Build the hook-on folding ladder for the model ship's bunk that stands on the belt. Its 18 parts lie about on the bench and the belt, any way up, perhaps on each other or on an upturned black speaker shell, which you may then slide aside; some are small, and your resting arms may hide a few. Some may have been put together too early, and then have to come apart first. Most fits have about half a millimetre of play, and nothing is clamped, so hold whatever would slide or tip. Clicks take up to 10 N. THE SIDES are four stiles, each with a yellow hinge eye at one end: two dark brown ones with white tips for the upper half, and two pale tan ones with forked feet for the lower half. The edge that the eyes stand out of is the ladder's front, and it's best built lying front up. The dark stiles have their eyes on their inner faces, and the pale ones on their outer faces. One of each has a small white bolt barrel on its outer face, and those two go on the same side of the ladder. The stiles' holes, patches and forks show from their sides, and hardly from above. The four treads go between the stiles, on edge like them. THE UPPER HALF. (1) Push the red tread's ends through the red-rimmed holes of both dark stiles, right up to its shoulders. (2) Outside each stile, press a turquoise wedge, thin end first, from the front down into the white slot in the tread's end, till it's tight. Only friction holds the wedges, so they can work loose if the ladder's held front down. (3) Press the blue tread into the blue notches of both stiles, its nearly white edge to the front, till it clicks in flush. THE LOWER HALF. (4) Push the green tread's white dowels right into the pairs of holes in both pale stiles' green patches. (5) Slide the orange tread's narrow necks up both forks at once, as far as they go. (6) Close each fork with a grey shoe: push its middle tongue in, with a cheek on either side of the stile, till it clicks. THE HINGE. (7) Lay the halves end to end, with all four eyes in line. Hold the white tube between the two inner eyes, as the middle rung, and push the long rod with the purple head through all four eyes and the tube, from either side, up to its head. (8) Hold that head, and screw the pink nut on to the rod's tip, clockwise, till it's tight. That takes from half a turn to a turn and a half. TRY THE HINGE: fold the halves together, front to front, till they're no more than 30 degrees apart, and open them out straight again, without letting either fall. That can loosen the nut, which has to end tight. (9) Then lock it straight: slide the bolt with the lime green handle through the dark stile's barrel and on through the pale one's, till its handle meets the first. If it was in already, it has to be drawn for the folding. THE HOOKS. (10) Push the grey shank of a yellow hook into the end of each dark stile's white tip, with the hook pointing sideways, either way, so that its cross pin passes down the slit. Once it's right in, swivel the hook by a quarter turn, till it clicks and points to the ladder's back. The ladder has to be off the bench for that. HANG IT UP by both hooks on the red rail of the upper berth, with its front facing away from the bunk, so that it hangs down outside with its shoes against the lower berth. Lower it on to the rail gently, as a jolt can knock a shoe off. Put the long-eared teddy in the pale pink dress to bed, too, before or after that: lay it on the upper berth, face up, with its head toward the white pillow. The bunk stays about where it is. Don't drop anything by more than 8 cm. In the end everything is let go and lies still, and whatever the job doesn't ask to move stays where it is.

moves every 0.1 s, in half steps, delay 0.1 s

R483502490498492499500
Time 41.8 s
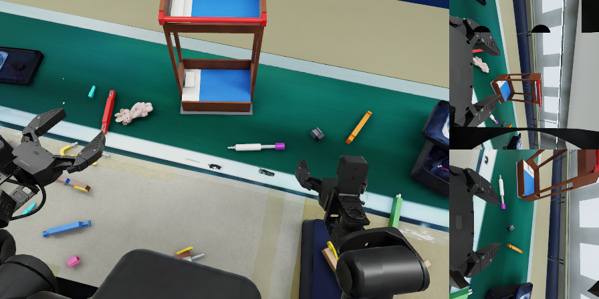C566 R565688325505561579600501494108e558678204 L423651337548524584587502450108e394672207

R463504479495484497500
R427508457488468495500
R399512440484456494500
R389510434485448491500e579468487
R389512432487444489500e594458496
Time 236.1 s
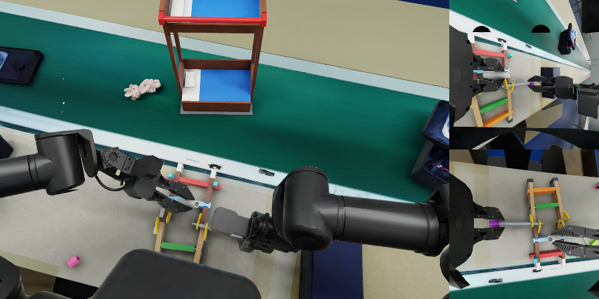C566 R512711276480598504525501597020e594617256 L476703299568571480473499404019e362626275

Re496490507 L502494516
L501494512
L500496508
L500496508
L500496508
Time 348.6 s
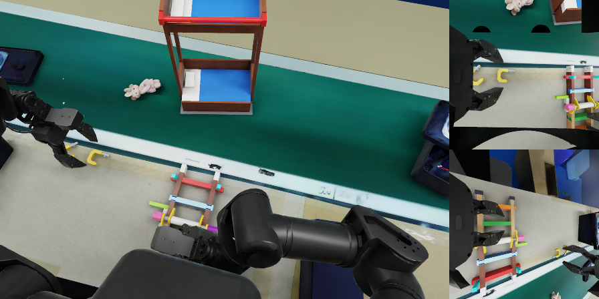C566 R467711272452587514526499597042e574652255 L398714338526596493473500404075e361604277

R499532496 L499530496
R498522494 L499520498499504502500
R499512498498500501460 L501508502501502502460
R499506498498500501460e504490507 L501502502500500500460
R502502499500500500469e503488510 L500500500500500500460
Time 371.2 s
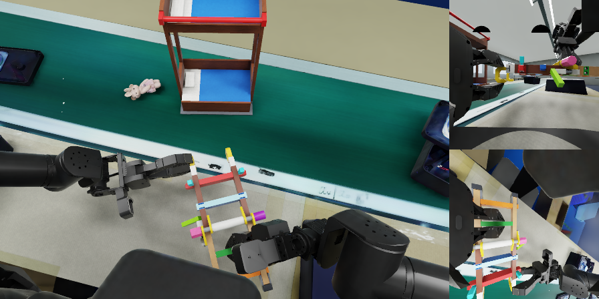C566 R503689266449586496475490596014e610616227 L479691324597497524503600502047e370621288

hold
hold
hold
hold
L500500500500500500525
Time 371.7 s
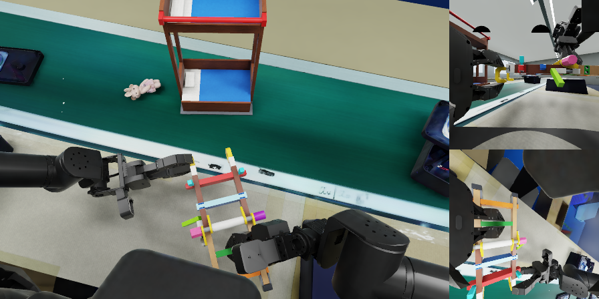C566 R503689266449586496475489596014e610616227 L479691324597498525502600502047e370621288

L500500500500500500525
L500500500500500500523
L500500500500500500510
hold
hold
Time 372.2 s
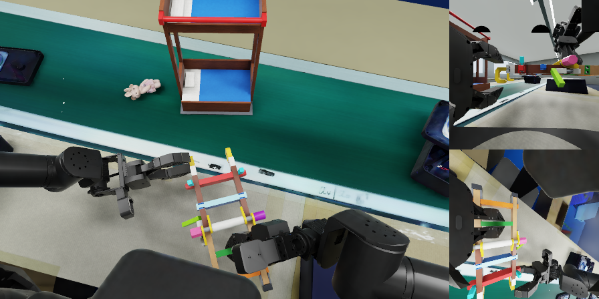C566 R503689266449586496475489596014e610616227 L479691324597498525502600502071e370621287

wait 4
L484502527511498511500
L469504554523498523500
L446502593537496538500
L433504615544496550500
R512498507504500501490 L429500629549498551500
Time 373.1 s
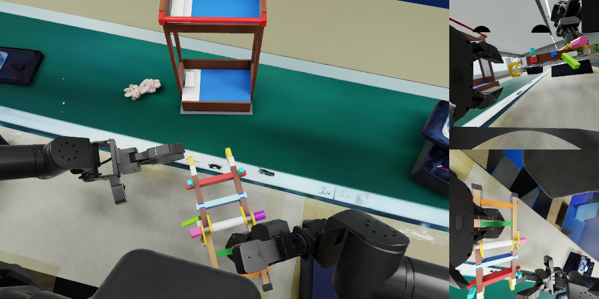C566 R503689266449586496475489596014e610616223 L469694339594518528475593525071e368616286

R526498512509502502490 L430498626547502552500
R557498528519504503490 L428502627545504554500
R581496539528506503490 L430500626546508556500
R582496561536510503490 L430502624544512557508
R569494575542510503490 L428502625540514556508
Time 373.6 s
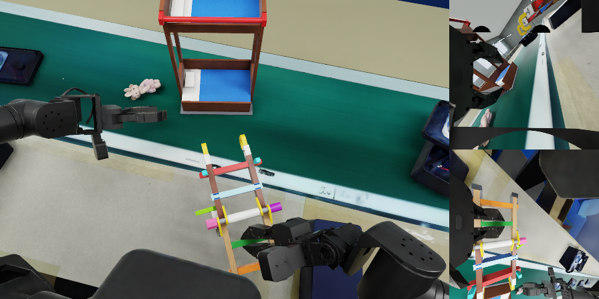C566 R516687275446583516478468592014e613612208 L451696371579549536440552561073e371608290

R543492590549510506490 L426504625538516558509
R523492603553512506490 L425504623539516560505
R504492607551510505490 L438516601529514548500
R491492606551508505490 L451526579520512538500
R481490607551508505490 L471526539510506520500
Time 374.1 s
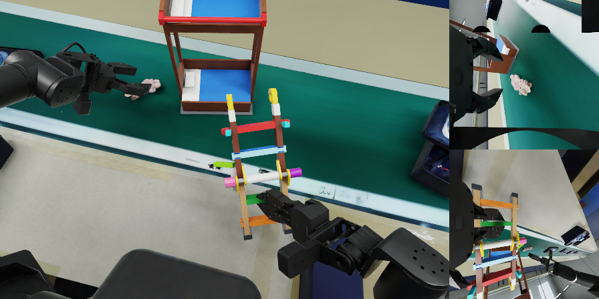C566 R521683303446561558489427567014e612614206 L434699398557569544438502578081e383603300

R476492606549508506490 L490512509502502506500
R466492604547508504490 L498506499
R461492601545508505490
R447492595540506504490e459582581
R439494591538506502490e448588578
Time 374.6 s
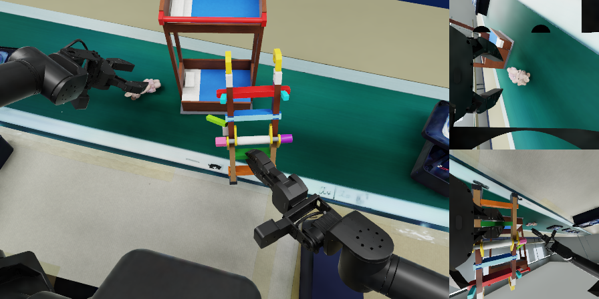C566 R513680330449530581495405532014e606628226 L433700400556570544438500579081e387604302

R425490584533506506490
R417490578528506505490
R418486573526504504490
R424486574523504502490
R454488574517504502490
